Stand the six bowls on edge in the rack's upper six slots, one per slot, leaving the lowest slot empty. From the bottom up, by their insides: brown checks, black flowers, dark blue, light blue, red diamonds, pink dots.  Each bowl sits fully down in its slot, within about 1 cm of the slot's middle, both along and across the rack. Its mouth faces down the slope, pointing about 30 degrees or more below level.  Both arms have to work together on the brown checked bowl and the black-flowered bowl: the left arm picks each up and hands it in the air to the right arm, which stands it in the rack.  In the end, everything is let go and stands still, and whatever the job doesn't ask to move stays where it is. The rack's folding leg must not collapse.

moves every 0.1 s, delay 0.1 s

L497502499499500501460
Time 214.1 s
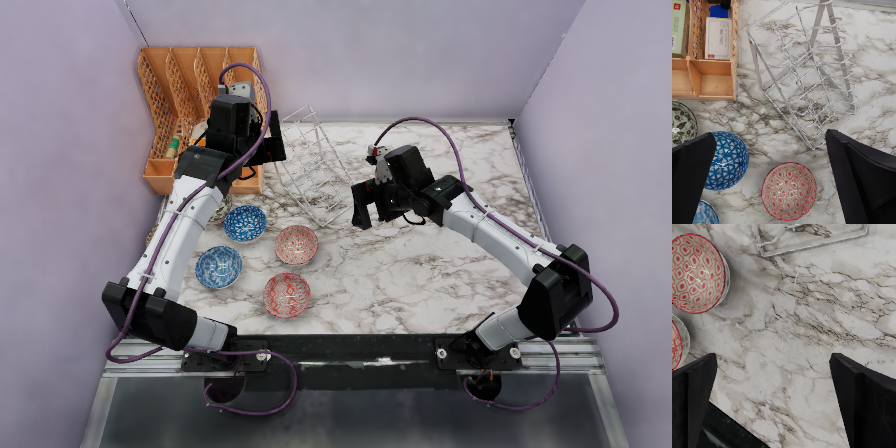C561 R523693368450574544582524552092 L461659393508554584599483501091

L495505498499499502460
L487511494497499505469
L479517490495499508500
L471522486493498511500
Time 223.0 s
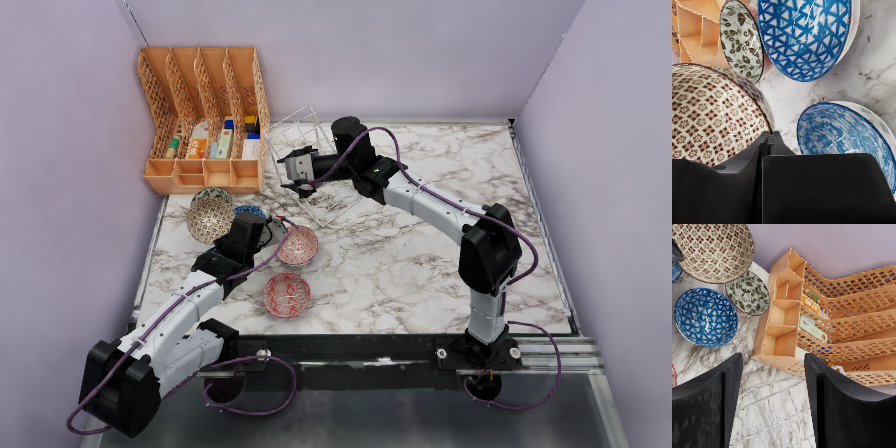C561 R471668380403524503487434574051 L437706360478561576540577450003

R501502500 L535474521519510513498
R501502500 L536472522519509511498
R501502500 L537469523520508510498
R501502500 L538468524520507508498
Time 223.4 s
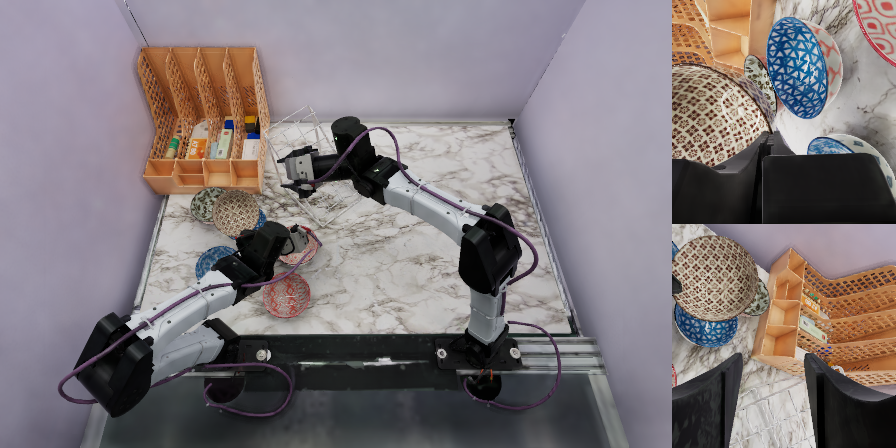C561 R471668380403523503487434574051 L449705364486553584521584451003

R501502500 L537467524519506507498
R500502500 L525468519517502504498
R501502500 L523469518515501502498
R501502500 L523468517514500501498
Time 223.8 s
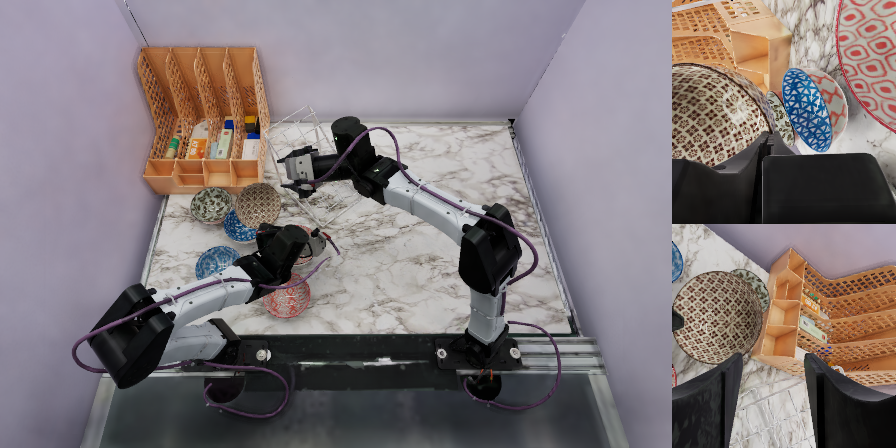C561 R471668380403523503487434574051 L460705369491546588508589455003

L525470517513501501498
R501502500 L521469515513500500498
R501502500 L519467515513500499498
R500502500 L516467514513499498498
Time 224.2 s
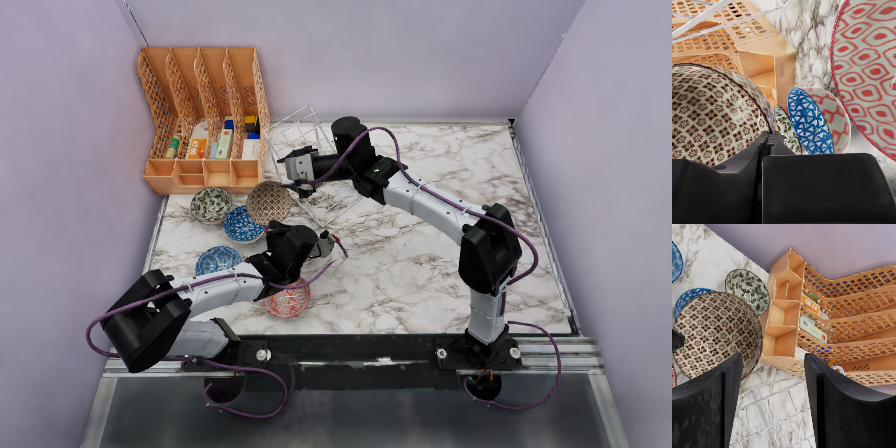C561 R471668380403523503487434574051 L465706371494544590501590456003

L517468514512499498498
L516469513511499498498
L515469512511498498498
L513469511511498497498
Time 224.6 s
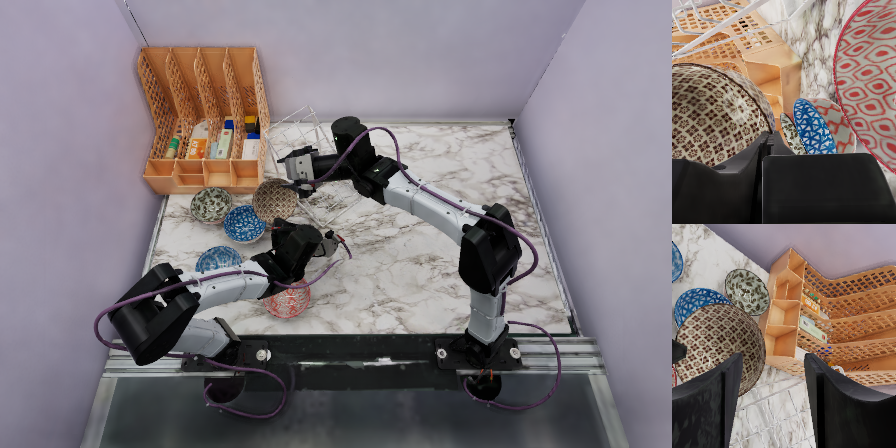C561 R471668380403523503487434574051 L468706373495543590498590457003

L513471511511498497498
L512472510510498497498
L512472510510498497498
L510471509510497497498
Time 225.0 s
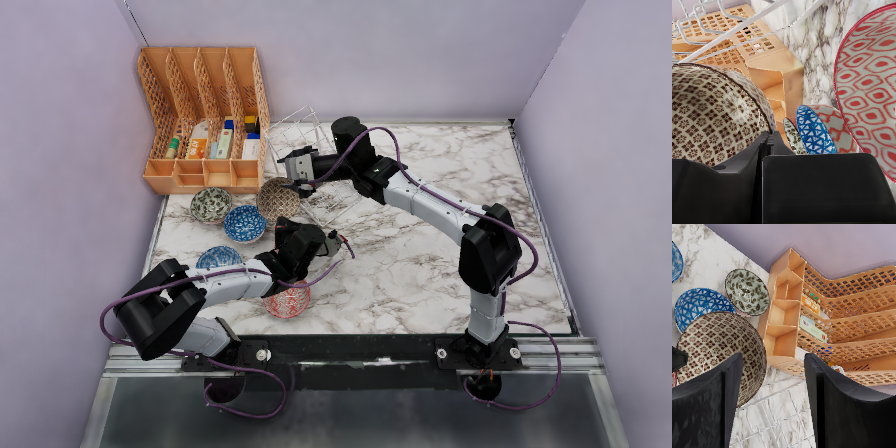C561 R471668380403524503486434574051 L470706373496542591496590458003

L509470509510497496498
L507470508510497496498
L507470508510497496498
L506470508510496496498
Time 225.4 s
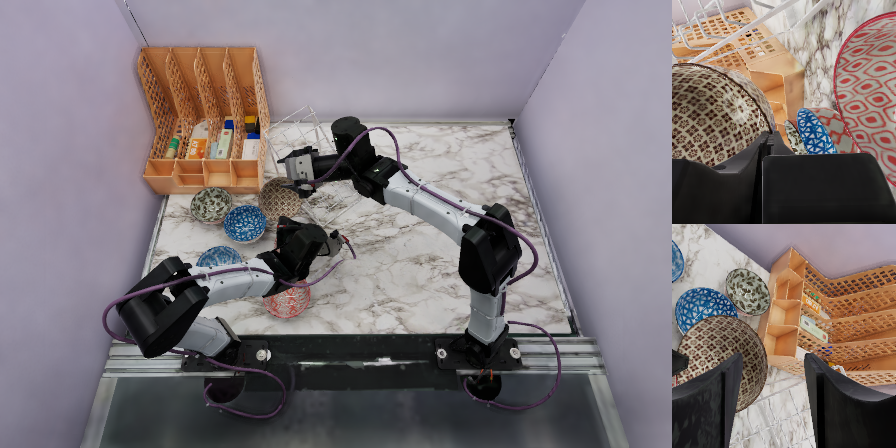C561 R471669380403524503486434574051 L471706374496542591495590458003

L506470507510496495498
L505473507510497495498
L502481504507497497498
L499491501504498499498
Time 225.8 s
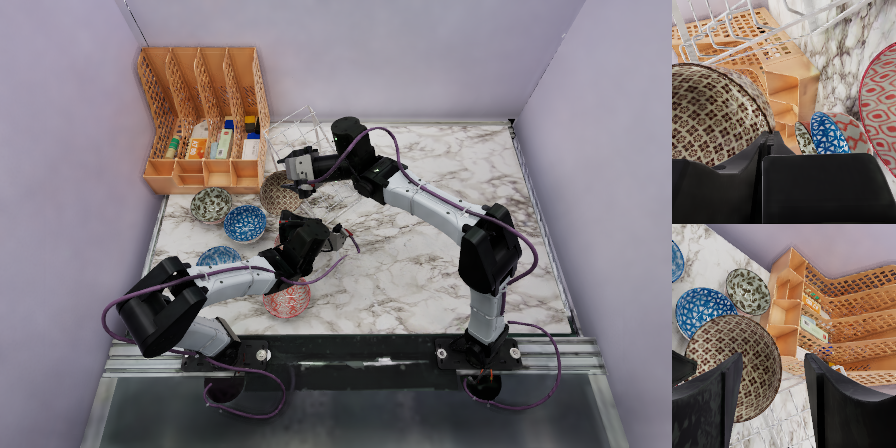C561 R471669380403524503486434574051 L473701376496536593499593464003

L498496500
hold
hold
hold
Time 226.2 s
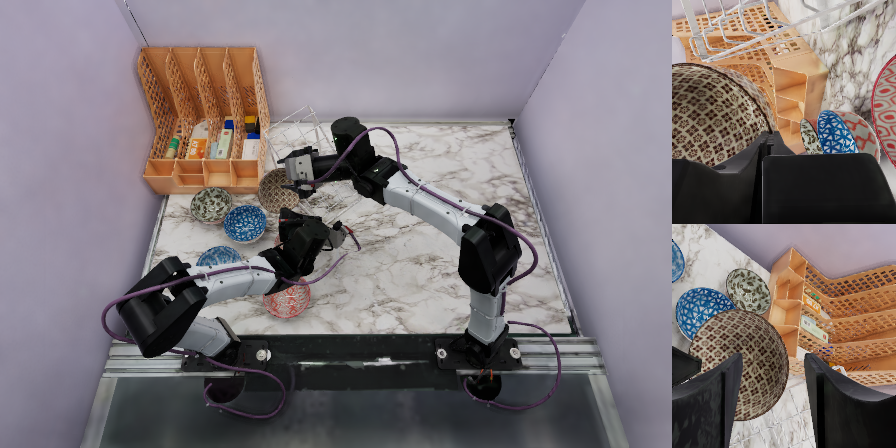C561 R470669380403524503486434574051 L473699376494534594500594466003

hold
R500501502
R499502503
R497504507499499501500
R496504511
R494505515
R491503517501498503500 L501502499
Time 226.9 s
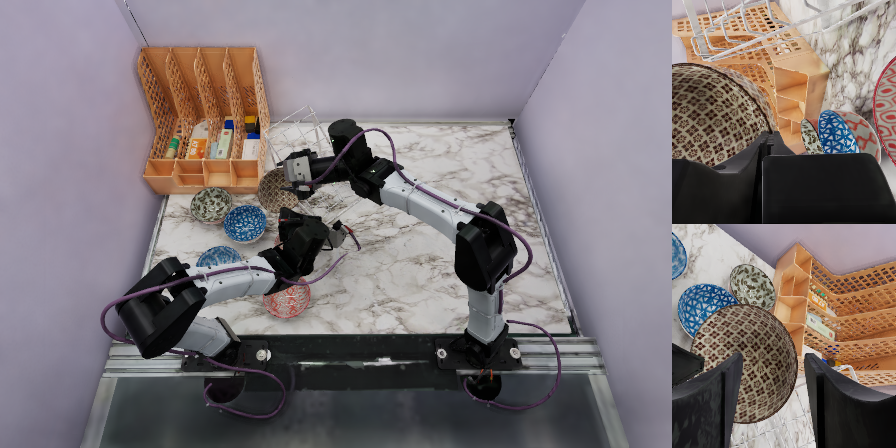C561 R469673381403526503485436575051 L473699376494533594500594467003

R491500517501497503500 L501502499
R492498518501497504500 L501502499
R495495515502497504500 L501502499
R498493511501498503500 L501502499
